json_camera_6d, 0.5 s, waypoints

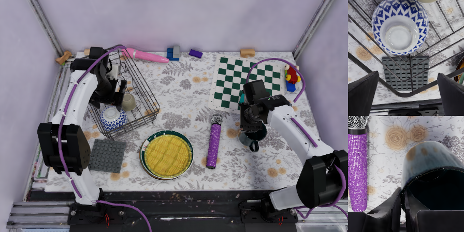R 262 49 973, -4 17 98, 100 5 3, 6. L -242 -37 964, 5 27 96, 99 14 -9, 78. Camera 979, 1 -50 -87
{"right": {"position": [0.262, 0.049, 0.973], "rotation": [0.047, -0.984, 0.173, 0.998, 0.054, 0.032], "gripper": 0.006}, "left": {"position": [-0.242, -0.037, 0.964], "rotation": [0.154, -0.953, 0.259, 0.987, 0.136, -0.086], "gripper": 0.078}}

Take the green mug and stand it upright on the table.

{"right": {"position": [0.270, 0.080, 0.980], "rotation": [0.012, -0.961, 0.275, 1.000, 0.009, -0.013], "gripper": 0.000}, "left": {"position": [-0.252, -0.036, 0.979], "rotation": [0.156, -0.952, 0.264, 0.988, 0.151, -0.040], "gripper": 0.078}}
